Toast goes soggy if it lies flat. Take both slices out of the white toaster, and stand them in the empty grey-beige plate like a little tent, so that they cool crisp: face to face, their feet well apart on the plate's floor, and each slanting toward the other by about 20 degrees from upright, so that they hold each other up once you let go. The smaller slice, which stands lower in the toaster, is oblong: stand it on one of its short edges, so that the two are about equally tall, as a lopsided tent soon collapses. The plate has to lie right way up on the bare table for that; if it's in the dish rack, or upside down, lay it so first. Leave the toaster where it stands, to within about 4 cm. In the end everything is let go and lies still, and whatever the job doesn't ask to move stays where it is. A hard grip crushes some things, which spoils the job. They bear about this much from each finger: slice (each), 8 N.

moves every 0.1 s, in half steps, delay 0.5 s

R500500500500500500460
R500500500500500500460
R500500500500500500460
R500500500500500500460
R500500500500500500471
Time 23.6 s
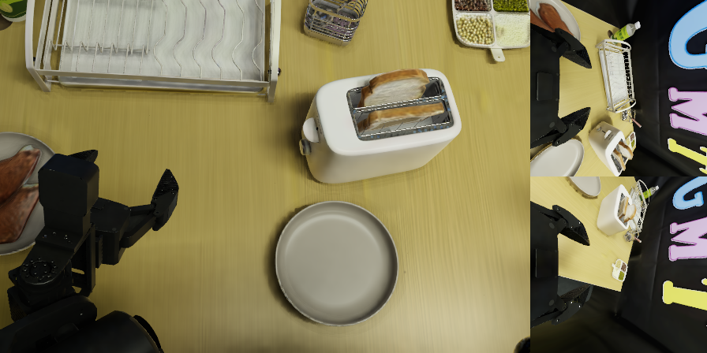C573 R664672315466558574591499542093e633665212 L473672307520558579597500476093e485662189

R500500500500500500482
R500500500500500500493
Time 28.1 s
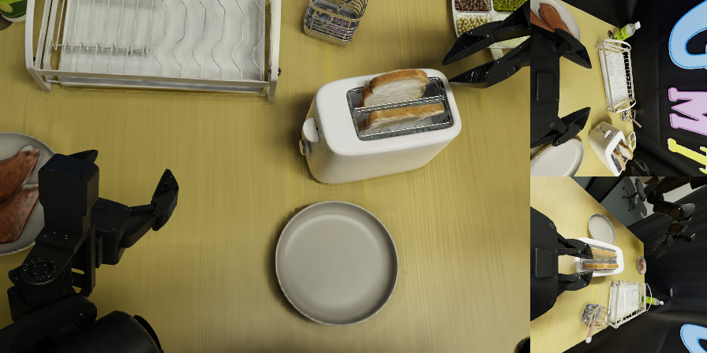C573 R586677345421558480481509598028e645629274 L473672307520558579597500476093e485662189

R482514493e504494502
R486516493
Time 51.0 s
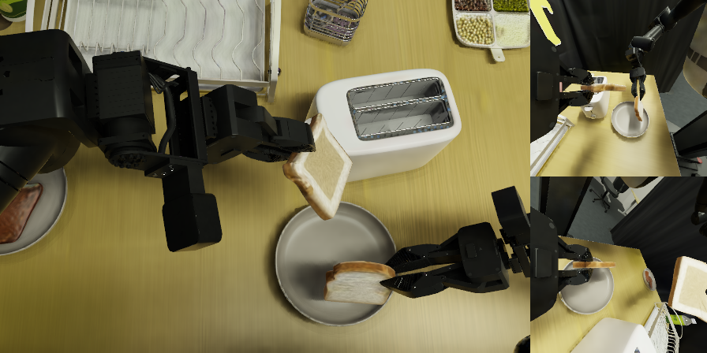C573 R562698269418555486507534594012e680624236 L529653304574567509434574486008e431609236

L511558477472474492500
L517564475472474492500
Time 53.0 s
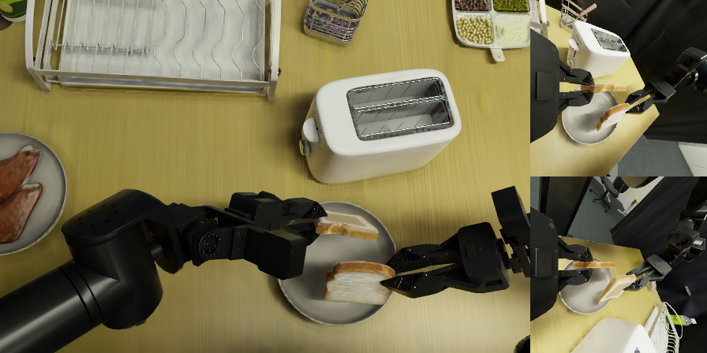C573 R562698269418555486507534594012e680624236 L541698290577561519489541410008e432621225

L506514494496496500500
L506510494496496500500
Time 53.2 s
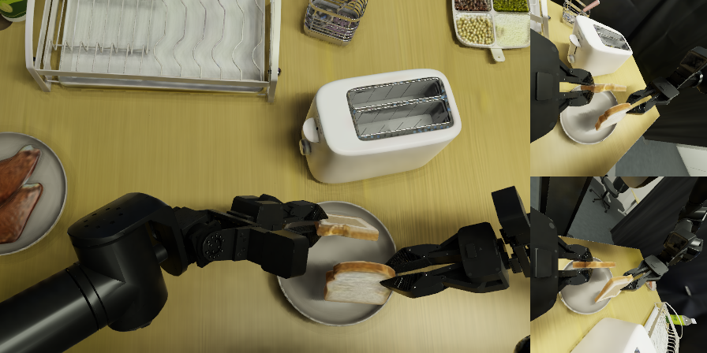C573 R562698269418555486507534594012e680624236 L542700290576562519492539408008e433623225

L502508496
L502502498
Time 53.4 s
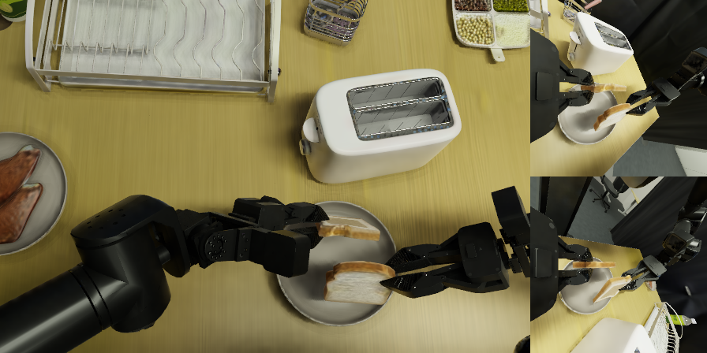C573 R562698269418555486507534594012e680624236 L542701290576561520494538408008e434624225

hold
hold
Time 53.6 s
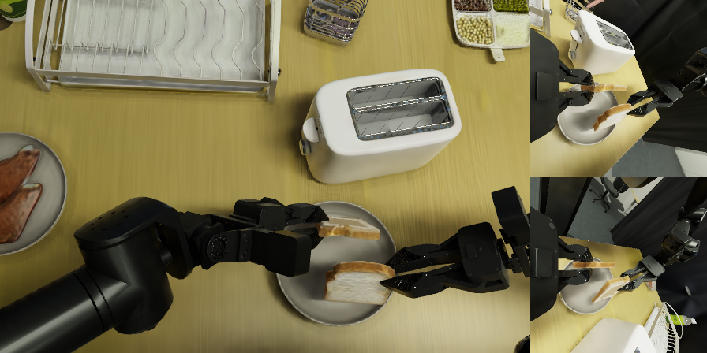C573 R562698269418555486507534594012e680624236 L543702290576562520495537407008e434625225

R498510502 L498510494
R496518506 L497518490
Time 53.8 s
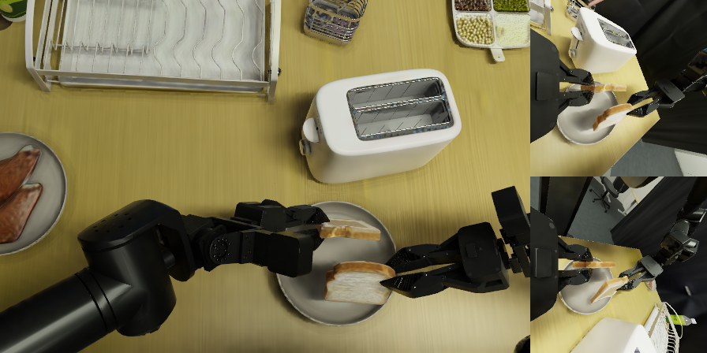C573 R562698269418555486507534594012e680624236 L543703289576562520496535407008e434625225

R494520506 L495522490
R494514502 L496516492
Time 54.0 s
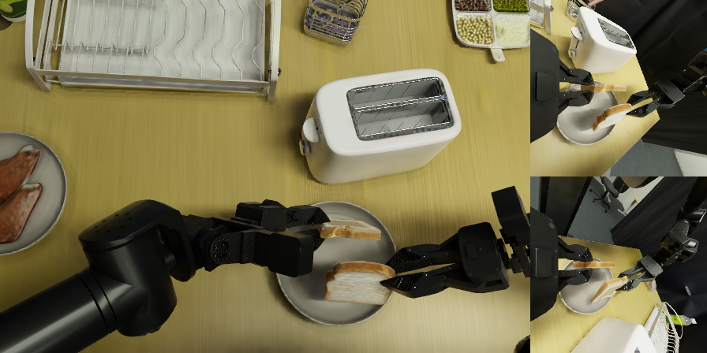C573 R562698269418555486507534594012e680625236 L543703289576562520496535407008e434625225

R494514502 L496516494
R494514502 L496514494498502500500
R494514502 L496516492
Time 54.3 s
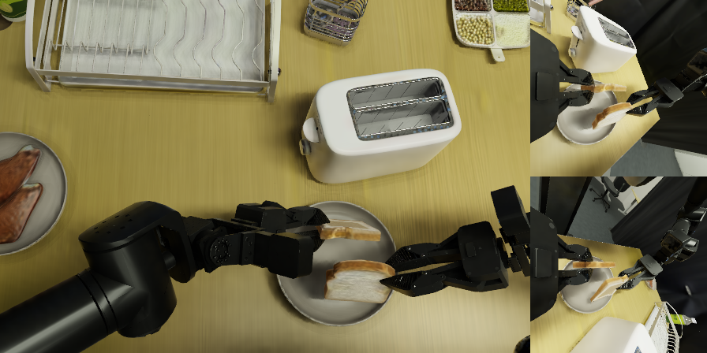C573 R562699270418555486507534594012e679625236 L543704289576562520496535407008e434625225

R494514502 L496514494
R496512500 L498512494
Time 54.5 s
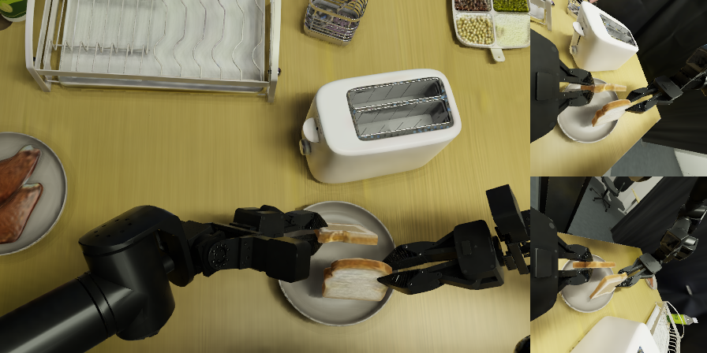C573 R562701271418555486507534594012e679627237 L543706288576562520496535406008e434626225

R496508498 L498510496
R496508498 L498508496
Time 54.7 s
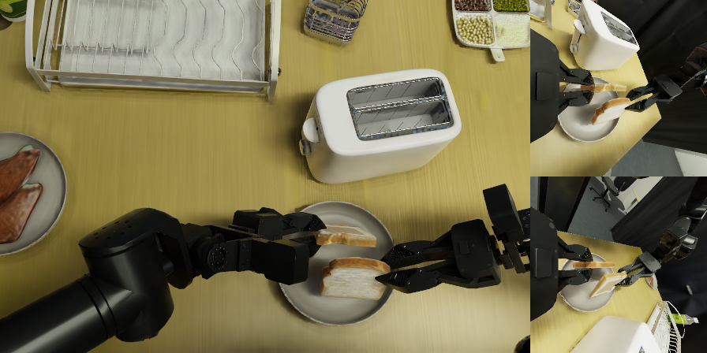C573 R561702271418555486507534594012e678627237 L542707287576562520496535406008e434626225

R496508498 L498510496
R496508498 L498510496
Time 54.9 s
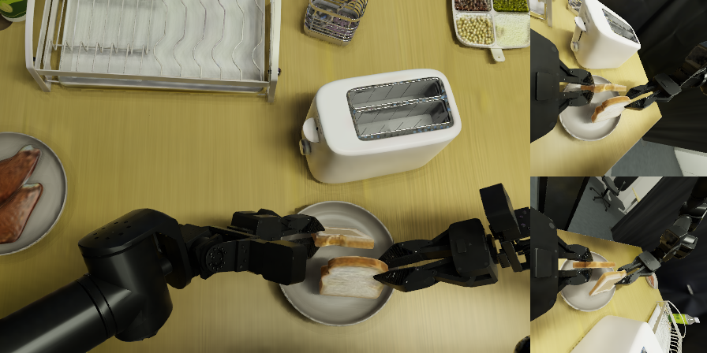C573 R561704272418555486507534594012e677629237 L542709286576562519495534406008e435627224

R496508498 L498510494
R496508498 L498508496
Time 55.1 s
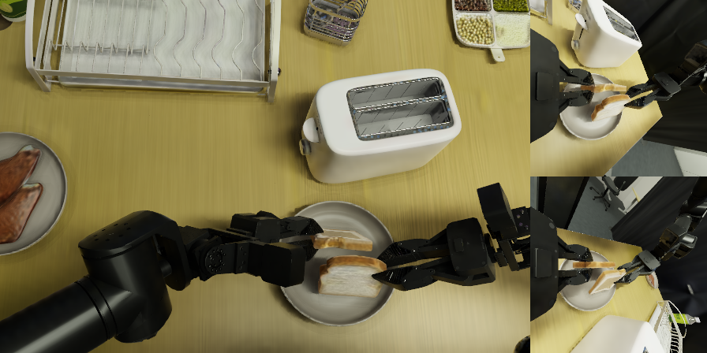C573 R561704272418555487508534594012e677629238 L542710286576562519495534406008e435627224

R496508498 L498508496
R496510500 L498508496
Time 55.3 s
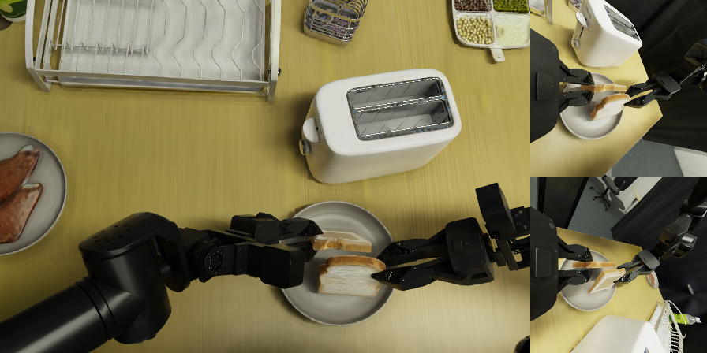C573 R561705273418555487508534594012e676630238 L541711286576562519495534406008e435627224

R498510500 L500510496
R498510498 L500510496
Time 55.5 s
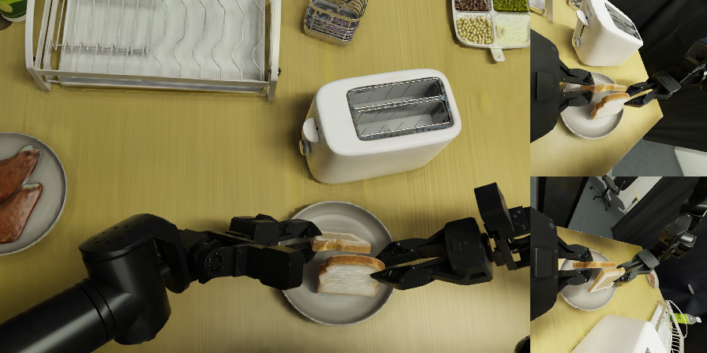C573 R561706273418555486507534594012e676630238 L541712285576562519495534406008e435627224

R498510498 L500510496
R498510500 L500510496
